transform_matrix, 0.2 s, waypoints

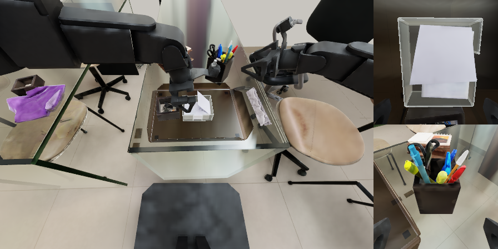R 638 -203 123, 54 72 -43, 80 -60 0, 99. L 512 23 75, -1 -20 -98, -100 -2 1, 99. Base. Camera 222 24 396, 50 0 -86, 0 -100 0
right matrix: 0.255 0.799 0.545 0.638 0.345 -0.601 0.721 -0.203 0.903 0.004 -0.429 0.123; gripper: 0.099
left matrix: 0.026 -1.000 -0.009 0.512 -0.980 -0.023 -0.198 0.023 0.198 0.014 -0.980 0.075; gripper: 0.099
base: 0.000 0.000 0.000

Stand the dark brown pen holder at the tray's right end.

right matrix: 0.256 0.798 0.545 0.646 0.342 -0.602 0.721 -0.195 0.904 0.002 -0.427 0.118; gripper: 0.100
left matrix: 0.011 -1.000 -0.003 0.513 -0.979 -0.010 -0.204 0.034 0.204 0.005 -0.979 0.096; gripper: 0.100
